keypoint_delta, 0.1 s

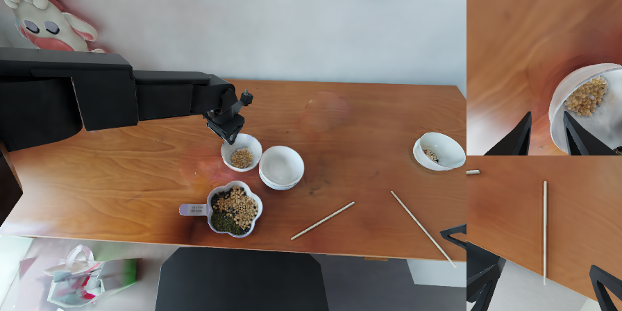R 495 463 88, -11 96 25, 92 0 40, 99. L -20 511 347, 10 99 -9, 70 -14 -70, 35. Base. Camera 567, 0 87 49, 100 0 0

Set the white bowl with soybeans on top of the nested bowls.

R500500500499500500499500500 L500500500475505525525495475 B500500500
